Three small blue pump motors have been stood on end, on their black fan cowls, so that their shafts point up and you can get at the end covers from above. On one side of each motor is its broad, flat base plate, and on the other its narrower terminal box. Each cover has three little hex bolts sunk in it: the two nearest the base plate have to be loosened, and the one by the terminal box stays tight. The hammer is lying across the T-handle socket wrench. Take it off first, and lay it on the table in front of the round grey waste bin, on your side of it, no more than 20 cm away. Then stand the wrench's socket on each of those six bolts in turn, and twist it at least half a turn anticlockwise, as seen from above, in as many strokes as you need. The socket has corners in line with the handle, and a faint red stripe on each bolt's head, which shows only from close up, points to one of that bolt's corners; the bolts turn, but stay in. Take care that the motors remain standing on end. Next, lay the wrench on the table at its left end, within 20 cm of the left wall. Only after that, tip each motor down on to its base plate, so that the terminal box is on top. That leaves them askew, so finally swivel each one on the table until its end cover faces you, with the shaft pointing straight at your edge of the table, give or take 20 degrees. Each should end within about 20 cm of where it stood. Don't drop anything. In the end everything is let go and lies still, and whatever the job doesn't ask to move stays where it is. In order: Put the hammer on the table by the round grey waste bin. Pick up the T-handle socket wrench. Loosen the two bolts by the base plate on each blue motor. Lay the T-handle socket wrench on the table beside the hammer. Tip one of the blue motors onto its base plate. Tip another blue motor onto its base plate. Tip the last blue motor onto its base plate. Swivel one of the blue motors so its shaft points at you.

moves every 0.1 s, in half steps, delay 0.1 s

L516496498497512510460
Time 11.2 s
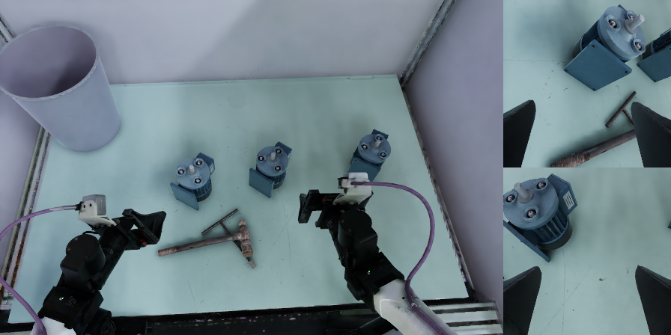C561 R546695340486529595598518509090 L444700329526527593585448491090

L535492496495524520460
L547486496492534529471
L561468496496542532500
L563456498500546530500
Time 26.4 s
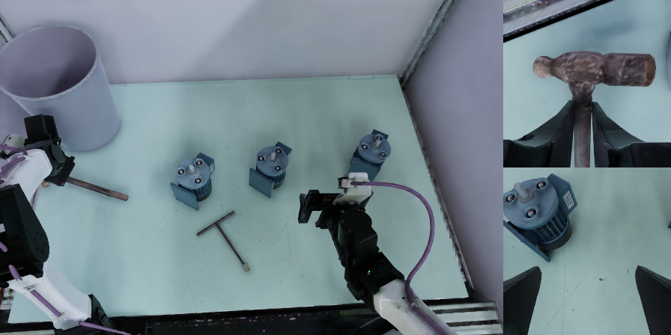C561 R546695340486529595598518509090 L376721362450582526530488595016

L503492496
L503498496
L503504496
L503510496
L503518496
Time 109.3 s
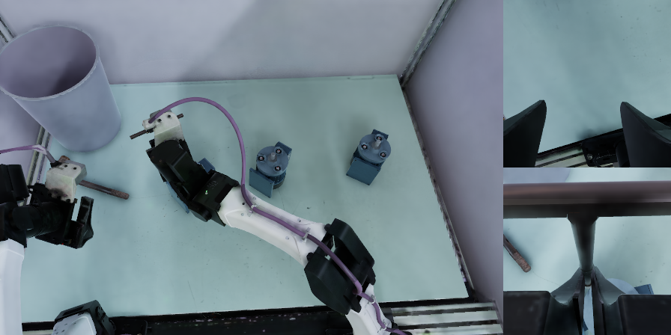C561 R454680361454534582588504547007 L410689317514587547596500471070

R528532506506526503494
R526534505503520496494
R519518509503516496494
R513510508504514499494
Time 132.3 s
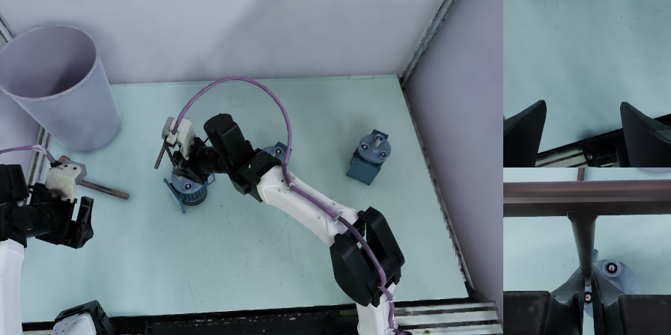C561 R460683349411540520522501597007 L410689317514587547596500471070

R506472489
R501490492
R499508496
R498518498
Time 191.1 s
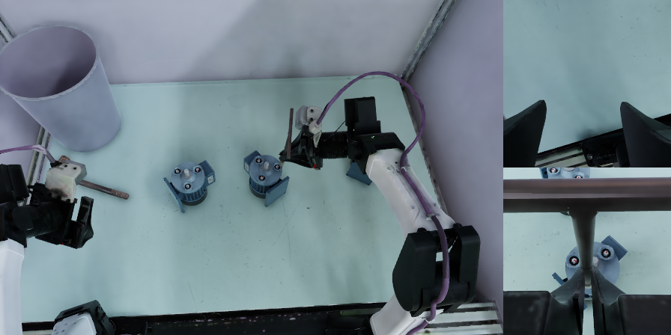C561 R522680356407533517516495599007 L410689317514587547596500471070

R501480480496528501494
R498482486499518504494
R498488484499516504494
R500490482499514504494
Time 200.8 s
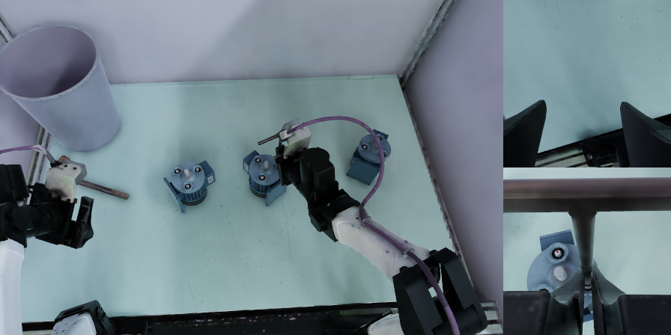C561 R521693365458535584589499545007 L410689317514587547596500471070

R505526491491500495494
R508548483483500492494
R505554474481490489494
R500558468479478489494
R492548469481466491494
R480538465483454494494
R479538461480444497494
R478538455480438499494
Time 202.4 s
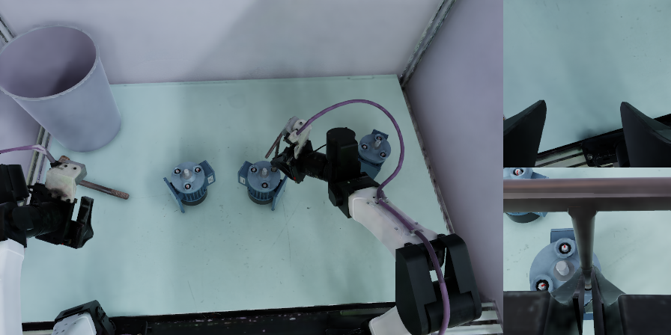C561 R517693361416534543546500589007 L410689317514587547596500471070

R505504460485442506494
R507502459485442508494
R509498459485446508494
R509496461483450510494
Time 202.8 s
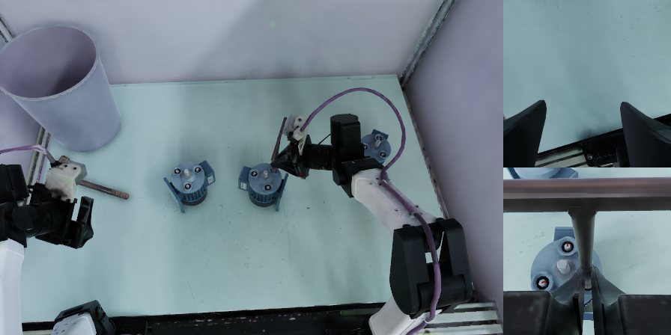C561 R517693360408533522523501597007 L410689317514587547596500471070

R511492463485456510494
R513488465485462510494
R512486469485468510494
R512482473485472510494
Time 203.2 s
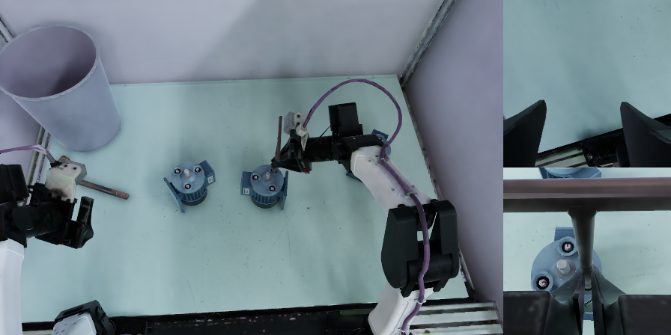C561 R517693360406533505505501600007 L410689317514587547596500471070

R511480479487478510494
R510478483486482512494
R510478487488490513494
R509476493490494513494
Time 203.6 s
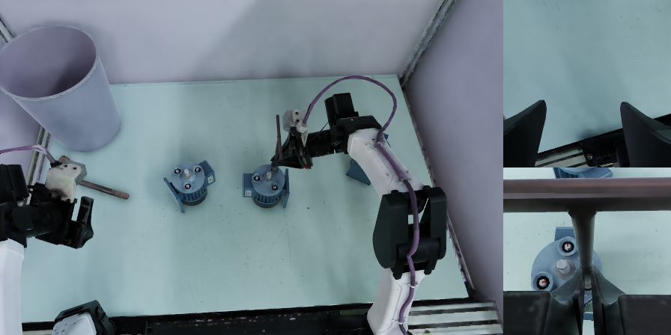C561 R517693360406534496496502600007 L410689317514587547596500471070

R511472495494506511494
R510470499498518512494
R511444495504516513494
R509420489513512512494
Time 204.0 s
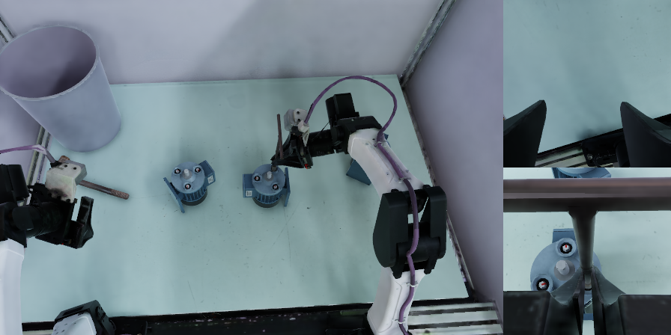C561 R518692360405531500500500600007 L410689317514587547596500471070

R510398487515506510494
R511392479517504508494
R514422468503514504494
R517454460492524499494
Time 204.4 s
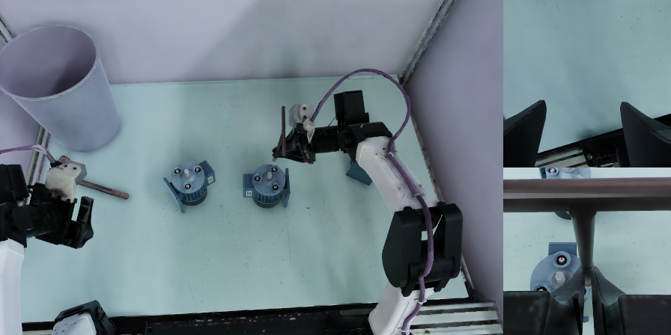C561 R518680361404528507503488599007 L410689317514587547596500471070

R520484458482532496494
R518492470480534495494
R515490480482532496494
R512490483484530496494
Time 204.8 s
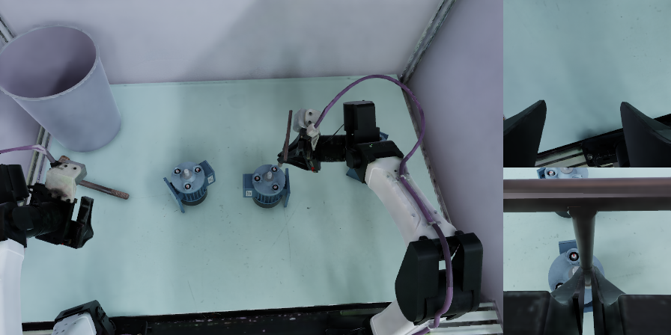C561 R521680356407532519518494598007 L410689317514587547596500471070

R509490481484528496494
R509492477486526496494
R509492479488522498494
R508490485490516499494
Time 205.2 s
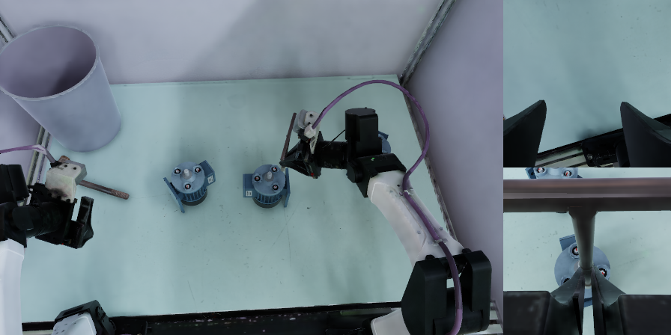C561 R522680353411536529530499595007 L410689317514587547596500471070

R505490491494510499494
R503492492494504499494
R502492488
R502490488
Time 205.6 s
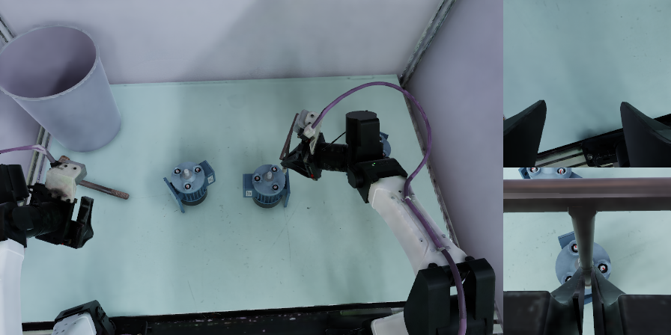C561 R522680354413537532534500594007 L410689317514587547596500471070

R502490488
R502492488
R501494490
R501496494
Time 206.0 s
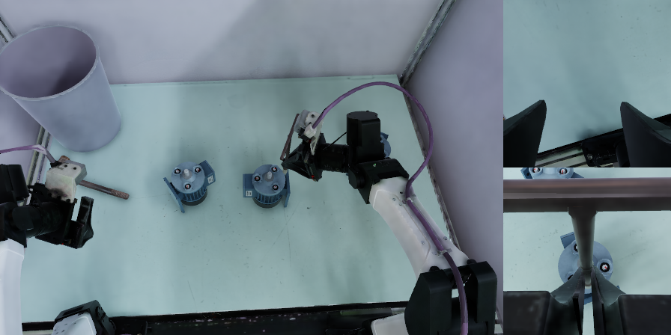C561 R522679353413537532535501594007 L410689317514587547596500471070

hold
hold
R498496502
R497494504
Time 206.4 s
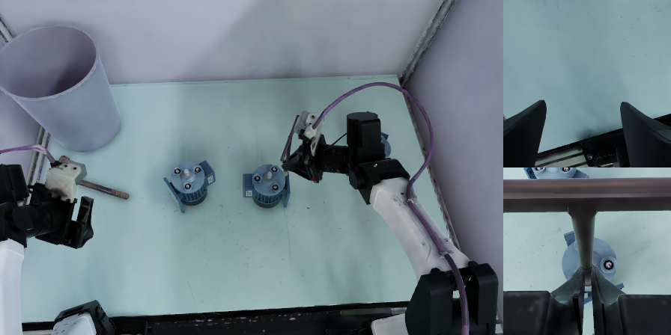C561 R523680352413538531535502594007 L410689317514587547596500471070

R497494504
R497494504
R497494504
R497494504
R497494504
R498496502
hold
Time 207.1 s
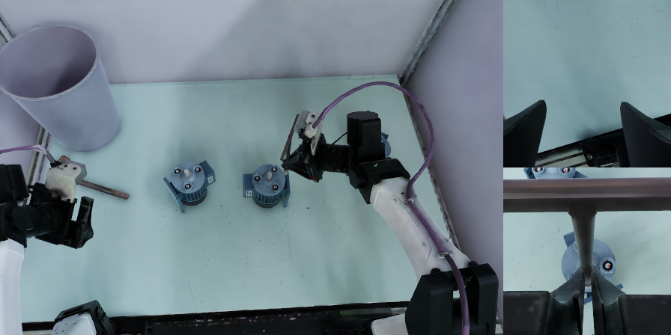C561 R522679352413538532535502594007 L410689317514587547596500471070

hold
hold
L520490505507514505460
L539480511515526508460
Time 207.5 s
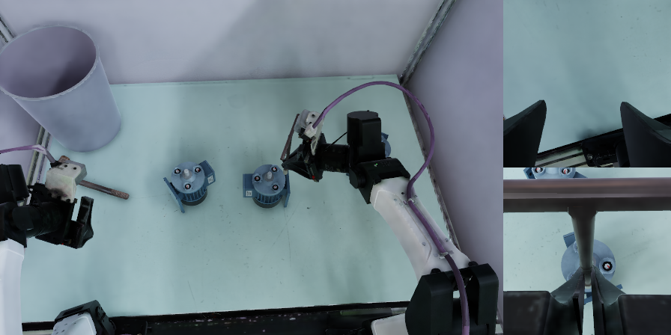C561 R522679352413537531535502594007 L411689317514587547596500471059

L554472515523538511460
L558466520526544516474
L553466523528544516479
L551468527528544518491
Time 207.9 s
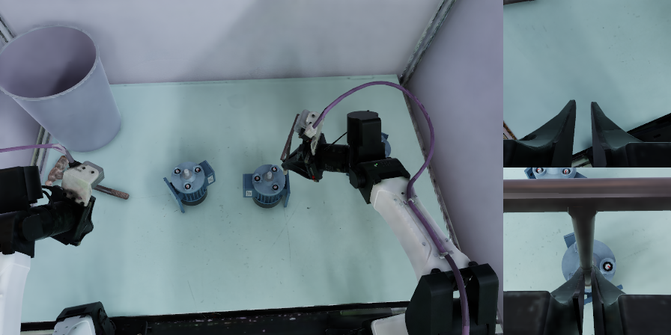C561 R522679352413537531534502594007 L421685318522583552587507452003

L549468529530542518500
L550464531532542518500
L550462531534542517500
L550460533534542517500
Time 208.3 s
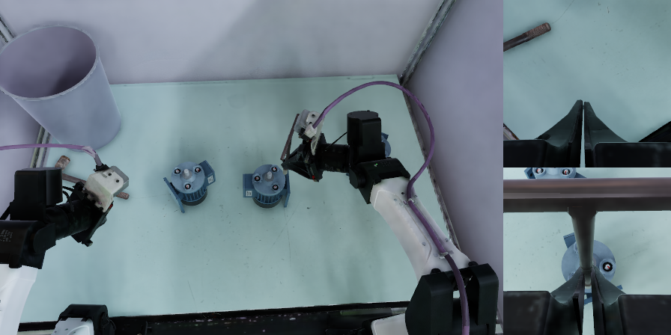C561 R522678352413537531534501594007 L430681320529578555573519434002

L552458533534542517500
L554456535536544517500
L556452536536544517500
L554448537538542515500
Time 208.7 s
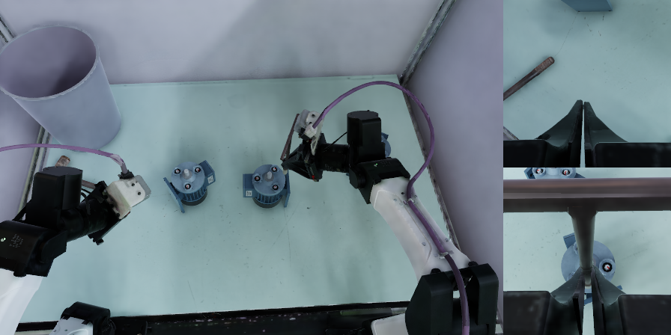C561 R522678352413537531534501594007 L439678322537574556554531422002

L555448540540542515500
L557450540541544513500
L559462540543544514500
L563472541543544512500
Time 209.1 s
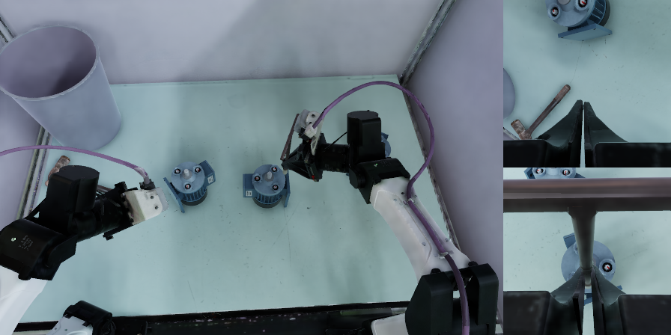C561 R522678352413537531534501594007 L447675324545570556533545417002

L566492539545542510500
L566516537543542508500
L566536535543542508500
L570532535548542504500
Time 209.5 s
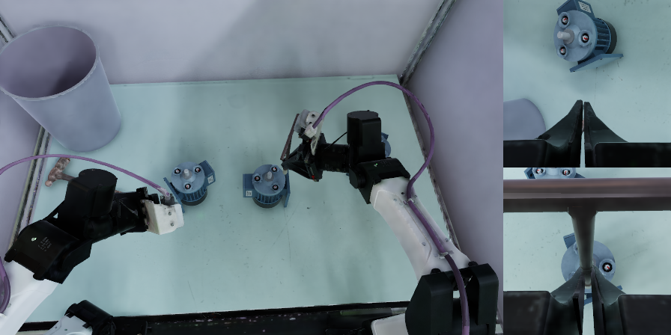C561 R522678352413537531534501594007 L455679328553565555513558420002

L576526536550544501500
L580522535553546497500
L582520535553546495500
L584524535553548497500
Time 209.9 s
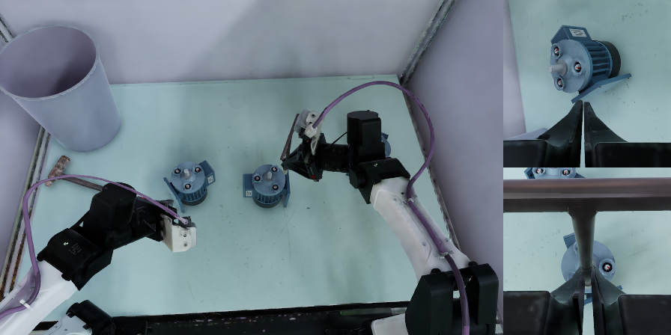C561 R522678352413537531534501594007 L464689330562557554495571430002

L586524534553548497500
L587520532553550495500
L587516530555550493500
L587514526555550493500
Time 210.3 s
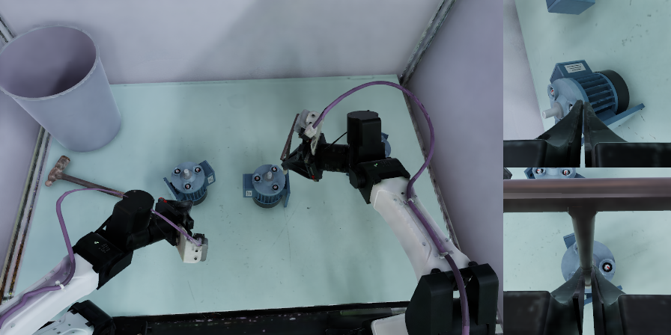C561 R522678352413537531534501594007 L473700334571552548479580444002

L588512524555550493500
L588510522555550493500
L584502521552544491500
L579496516546538490500
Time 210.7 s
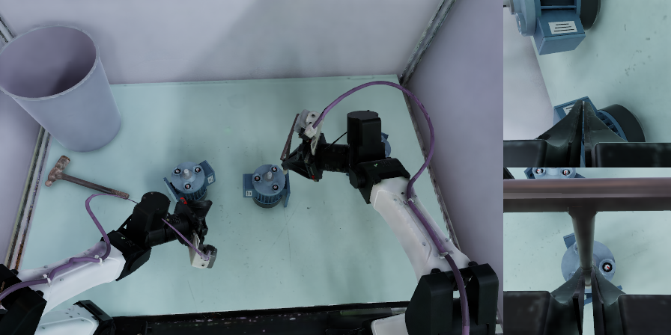C561 R522678352413537531534501594007 L483710338579546540467587463002

L569486511540532489500
L551474509532522488500
L545468510526516489500
L543468512522514489500
